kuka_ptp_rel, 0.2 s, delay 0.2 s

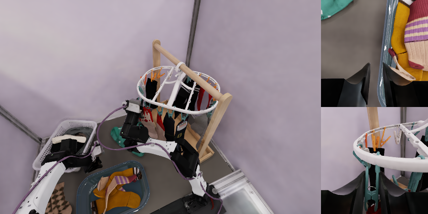R joints 43 113 93 88 66 -56, 444 -138 424, 74 -58 35, -56 -81 -14, 19. L joints -11 98 81 -57 43 67, 336 151 144, 7 -70 -71, -99 -10 1, 19. Camera -59 -41 916, 63 -26 -73, -38 -92 0

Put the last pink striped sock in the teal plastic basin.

R: PTP_REL {A1 0.06, A2 -0.06, A3 -0.21, A4 0.16, A5 -0.12, A6 0.18}
R: GRIP(15.2)
L: PTP_REL {A1 -0.06, A2 -0.22, A3 -0.08, A4 -0.05, A5 0.21, A6 -0.18}
L: GRIP(19.9)
